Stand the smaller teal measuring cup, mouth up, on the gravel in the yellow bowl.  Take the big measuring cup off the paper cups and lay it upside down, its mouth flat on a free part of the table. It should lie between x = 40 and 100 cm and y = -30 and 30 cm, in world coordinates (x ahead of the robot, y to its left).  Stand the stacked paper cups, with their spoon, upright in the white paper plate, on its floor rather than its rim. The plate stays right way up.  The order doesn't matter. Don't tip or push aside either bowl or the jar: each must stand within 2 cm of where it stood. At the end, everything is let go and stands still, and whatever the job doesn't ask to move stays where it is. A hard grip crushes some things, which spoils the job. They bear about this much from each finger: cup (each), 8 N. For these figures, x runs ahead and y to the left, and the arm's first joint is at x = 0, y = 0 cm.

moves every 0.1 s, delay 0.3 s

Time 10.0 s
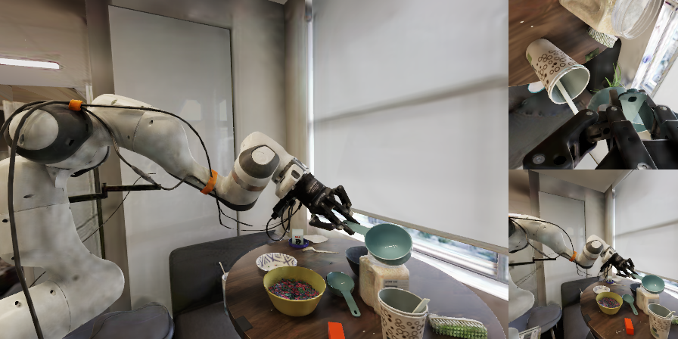C504 R559548386572566479569437535024e402492365

R497492527523492510490
R497496527523492511490
R497501526523491512490
R498504527522491514490
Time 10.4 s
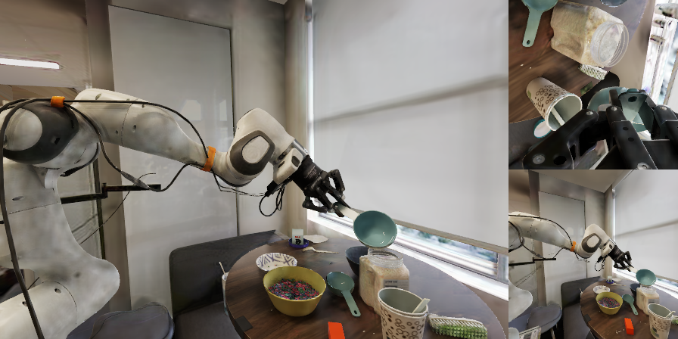C504 R556540393569573502570433524024e398492362

R499509529522491515490
R500511531522490515490
R501515536522490516490
R501517539522490517490
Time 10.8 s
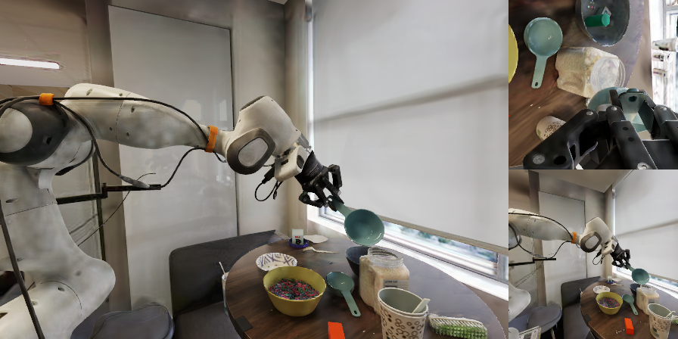C504 R554538399561575525575435512024e399491358

R501520545521490517490
R502522549521490517490
R502524552520490518490
R502525554519489518490
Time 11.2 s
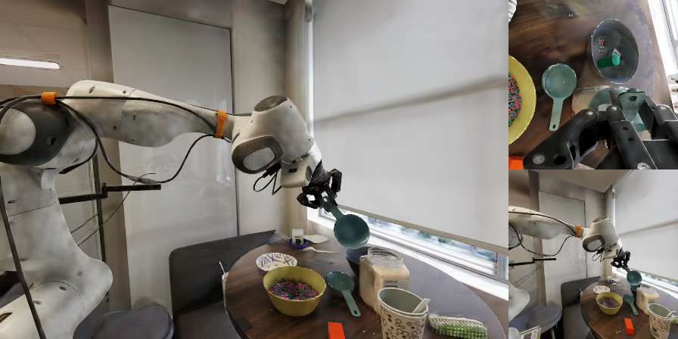C504 R552541406549573547582443503024e403491356

R503520543515491514490
R504520543514491514490
R502521545514491514490
R501520543513492514490
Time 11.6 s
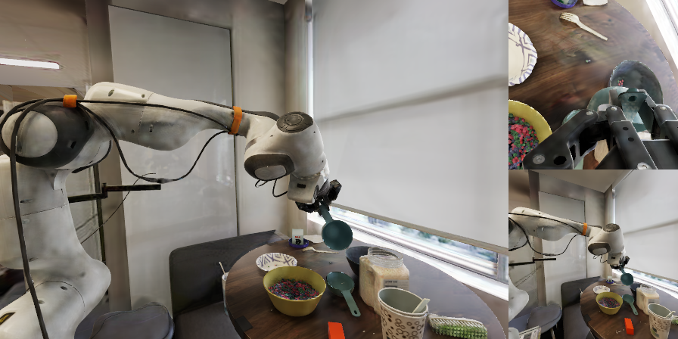C504 R550547419534568565590456500024e411492356

R502522546512492514490
R501523548512491514490
R501523549513491514490
R501525551513491515490
